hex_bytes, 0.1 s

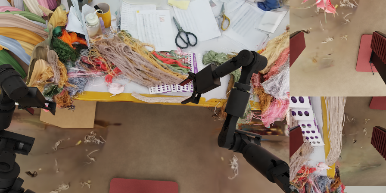R 197 1042 470, -50 87 -2, 3 -1 -100, 86. L -435 1030 366, -2 100 -2, 100 2 -2, 86. Camera 1133, 2 92 40, 100 -2 0

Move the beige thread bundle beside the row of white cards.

7EB80586880080080071B800800800800800800000
